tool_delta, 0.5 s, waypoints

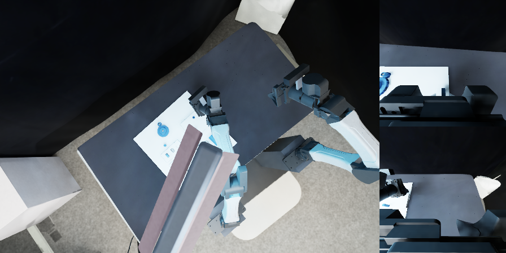R 371 843 266, -44 67 59, 80 0 60, 74. L 41 1027 247, -51 68 53, 73 1 69, 35. Camera 1075, 0 99 13, 100 0 0

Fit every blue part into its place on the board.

R500500500 L497503518501502498499
